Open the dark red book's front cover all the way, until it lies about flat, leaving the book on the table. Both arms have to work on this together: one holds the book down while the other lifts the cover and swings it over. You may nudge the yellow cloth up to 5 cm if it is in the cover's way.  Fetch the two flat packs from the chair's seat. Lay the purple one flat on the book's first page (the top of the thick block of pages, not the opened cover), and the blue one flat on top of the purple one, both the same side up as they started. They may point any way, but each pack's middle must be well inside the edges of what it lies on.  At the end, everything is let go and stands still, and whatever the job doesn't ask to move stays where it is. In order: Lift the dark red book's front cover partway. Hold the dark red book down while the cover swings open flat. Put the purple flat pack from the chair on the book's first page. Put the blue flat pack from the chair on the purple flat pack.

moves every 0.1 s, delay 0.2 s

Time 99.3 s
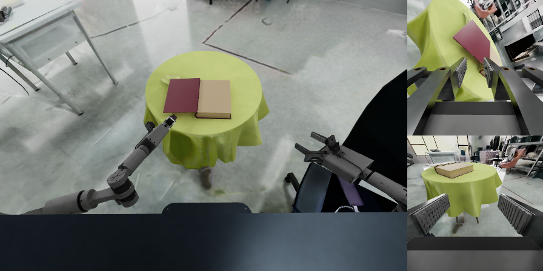C559 R593649334448533579583500555081e622612198 L465645355526542587565426516030e377625254 E500558

R507503495
R507503495499501500500
R510504493
R512504492499501499500
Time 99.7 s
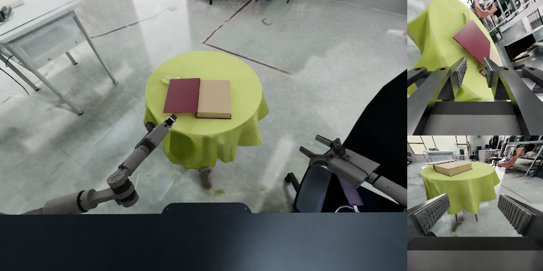C559 R596650331449534579584501554081e623610196 L465645355526542587565426516030e377625254 E500558

R512504492
R512505491499501499500
R512505492
R512504492499501499500
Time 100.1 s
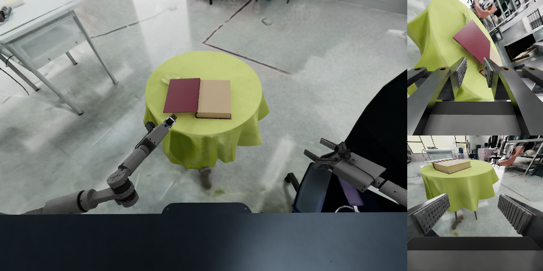C559 R601652328450536579585501553081e623608194 L465645355526542587565426516030e377625254 E500558

R512504492498501499500
R507503495
R507504495
R510504493499501499500
